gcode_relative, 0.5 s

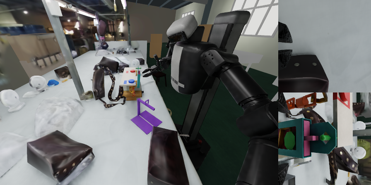R 273 -328 259, 89 -14 -43, -15 -99 0, 92. L 360 573 89, 26 -59 -77, -42 -78 46, 12. Camera 482 658 662, -15 -84 -52, -98 18 -1

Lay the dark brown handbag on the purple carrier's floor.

T1 G91 G1 X-1.4 Y-10.4 Z-36.8 A-0.1 B-0.5 C1.8 S92.4
T2 G91 G1 X0.0 Y0.0 Z0.0 A0.0 B0.0 C0.0 S10.6
